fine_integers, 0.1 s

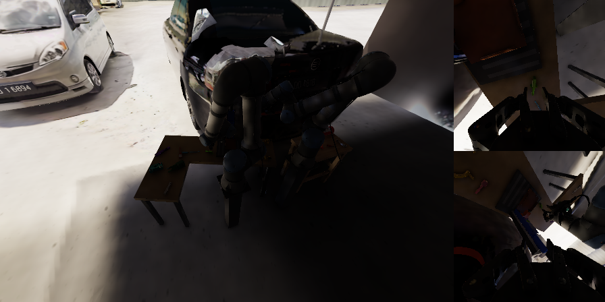R 364 6 812, 36 62 -70, -38 78 49, 50. L 369 275 581, 12 14 -98, -79 61 -1, 35. Camera -509 482 1448, 66 -24 -71, -35 -94 0
36401,599,81183,-3542,24912,8363,4956,36929,27541,58144,-13085,26659,1037,3535

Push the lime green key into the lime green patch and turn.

36405,603,81196,-3537,24917,8355,4999,36466,27439,57550,-12011,26560,1273,3507
